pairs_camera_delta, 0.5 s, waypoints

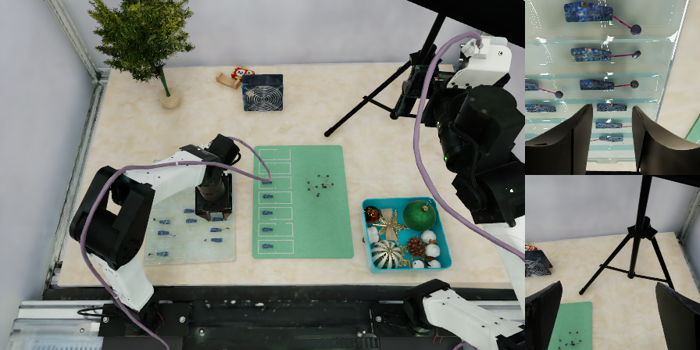R 295 -153 689, 7 -81 58, 100 8 -2, 86. L -116 100 1022, 2 36 93, 100 -5 0, 39. Camera 959, -2 -49 -87

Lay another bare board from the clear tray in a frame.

R: position x=+0 y=+0 z=+0 | L: position x=-1 y=+4 z=+3 rotation rx=-0.7 ry=-0.3 rz=+0.2 grip=-19
